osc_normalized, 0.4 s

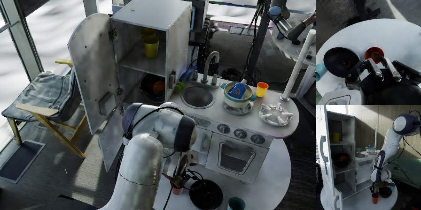R 485 -17 -345, 0 0 -100, 37 93 0, 38. Camera -215 -183 853, 68 26 -69, 36 -93 0

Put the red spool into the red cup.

[0.004, -0.007, -0.184, 0.000, 0.000, 0.000, 0.99]
